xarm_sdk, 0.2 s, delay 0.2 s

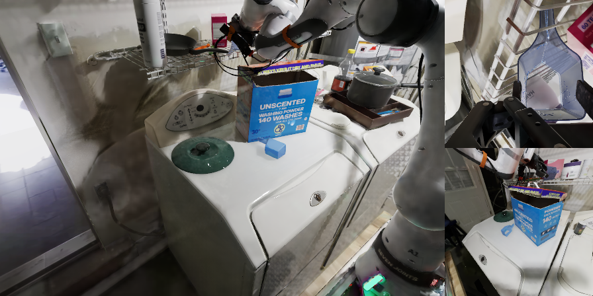R 837 -185 360, 75 -44 -50, 66 43 61, 63. Camera 6 528 555, 66 -48 -58, -59 -81 1
arm.set_servo_cartesian([837.0, -184.5, 360.4, 129.4, 38.0, 86.2])
arm.set_gripper_position(605)

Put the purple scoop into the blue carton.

arm.set_servo_cartesian([819.5, -196.9, 385.1, 129.6, 38.0, 85.9])
arm.set_gripper_position(217)
